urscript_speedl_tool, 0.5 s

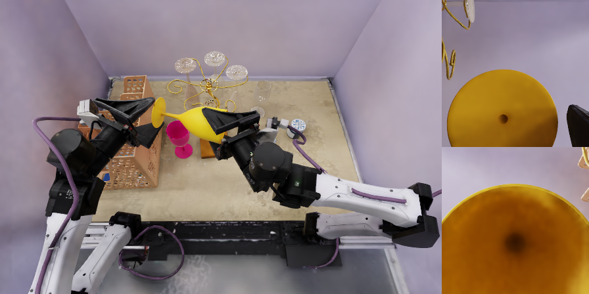R -23 447 314, -45 0 90, 0 100 0, 81. L -167 445 341, 48 -1 88, -1 -100 -1, 87. Camera 859, 0 88 48, 100 0 0

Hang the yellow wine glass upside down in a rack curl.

speedl(in_tool([0.000, 0.000, 0.000, 0.00, 0.00, 0.00]), a=5) # right
rq_move(60) # right
speedl(in_tool([-0.008, 0.000, 0.001, 0.00, 0.00, 0.00]), a=5) # left
rq_move(1) # left
